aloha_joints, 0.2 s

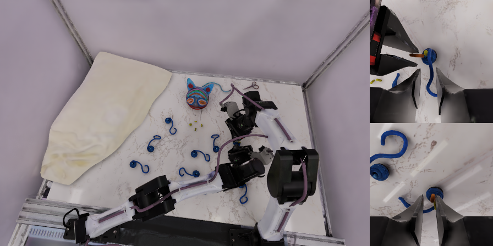R joints 5 120 94 -57 -15 -34, 394 -237 47, 9 29 -95, 66 -73 -16, 18. L joints -69 152 126 -9 -39 15, 343 -248 48, 82 -35 -46, -57 -60 -56, 22. Camera 54 -30 864, 44 2 -90, 6 -100 1
[-1.197, 2.656, 2.203, -0.163, -0.688, 0.259, 0.26, 0.086, 2.100, 1.635, -0.992, -0.265, -0.590, 0.21]

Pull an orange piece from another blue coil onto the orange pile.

[-1.193, 2.656, 2.163, -0.111, -0.666, 0.268, 0.26, 0.082, 2.106, 1.622, -0.958, -0.265, -0.595, 0.23]
